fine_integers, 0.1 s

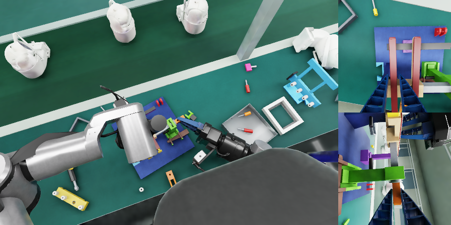R 359 -96 112, 74 67 1, -1 0 100, 14. L 350 64 125, 25 6 -97, 22 -98 -1, 20. Camera 144 23 878, 31 -11 -94, -33 -95 0
35945,-9564,11204,7534,17211,17345,1391,35035,6404,12540,-30615,-3339,-4036,2022

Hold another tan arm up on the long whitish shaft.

35873,-9290,11205,7527,17209,17360,0,35031,6399,12537,-30599,-3346,-4056,2698
